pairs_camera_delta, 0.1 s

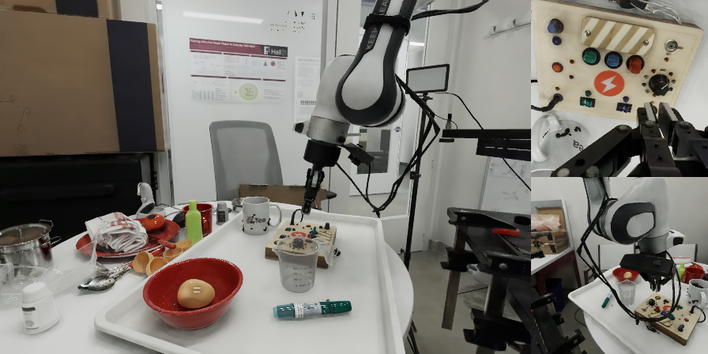R 98 76 646, -21 95 24, -19 20 -96, 6. Camera 322, 0 -98 -19

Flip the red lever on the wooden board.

position x=-20 y=+27 z=+30 rotation rx=-0.1 ry=+7.8 rz=+3.0 grip=-6
